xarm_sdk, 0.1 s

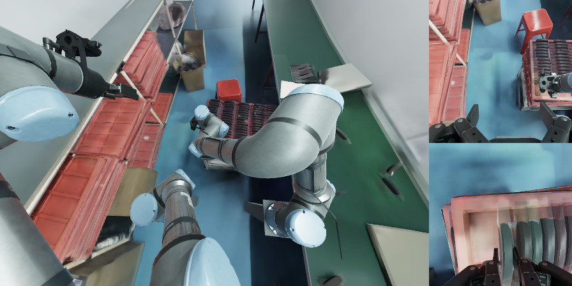R 496 123 207, 15 -2 -99, 98 -9 15, 22. L 376 372 679, 47 1 -88, 0 -100 -2, 88. Camera 76 4 1009, 39 8 -92, 9 -99 -5
right.set_servo_cartesian([496.4, 123.1, 206.9, 171.4, 0.2, 84.5])
right.set_gripper_position(217)
left.set_servo_cartesian([375.9, 372.2, 679.4, -179.0, -28.3, -0.5])
left.set_gripper_position(850)

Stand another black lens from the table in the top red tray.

right.set_servo_cartesian([491.9, 123.7, 235.6, 171.4, 0.1, 84.5])
right.set_gripper_position(223)
